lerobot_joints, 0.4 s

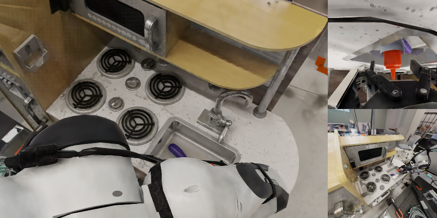R joints -43 68 3 -91 74 127 -153, 557 -247 19, 53 59 -60, -74 67 0, 75. Camera 232 -315 913, 40 28 -87, 57 -82 0
{"j1.pos": -43.0, "j2.pos": 68.0, "j3.pos": 3.5, "j4.pos": -90.8, "j5.pos": 74.0, "j6.pos": 127.0, "j7.pos": -153.1, "grip.pos": 85}

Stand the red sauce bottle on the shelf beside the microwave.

{"j1.pos": -43.3, "j2.pos": 68.4, "j3.pos": 3.7, "j4.pos": -89.9, "j5.pos": 72.9, "j6.pos": 126.6, "j7.pos": -152.5, "grip.pos": 85}
